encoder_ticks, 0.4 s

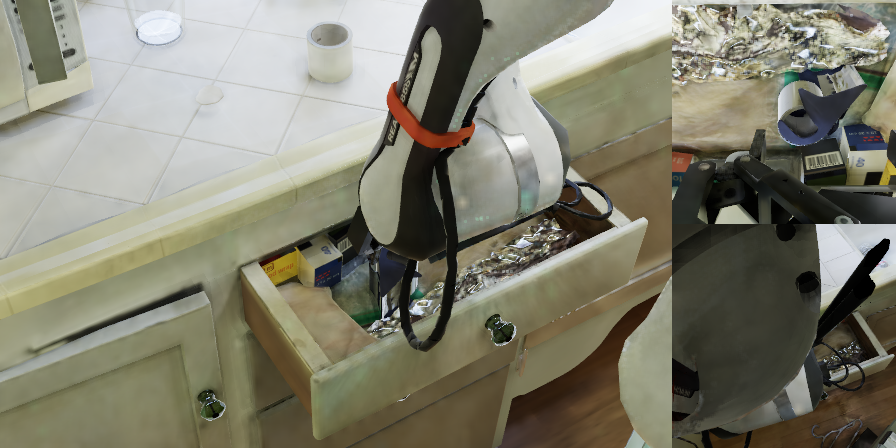R joints -28 18 1 -156 3 189 -3, 389 -210 -81, 20 -11 -97, 46 89 0, 88. Camera 40 468 757, 37 -57 -73, -84 -55 0
1726,2257,2057,273,2086,4195,2009,88

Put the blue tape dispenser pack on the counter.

1722,2266,2057,280,2088,4205,2005,88
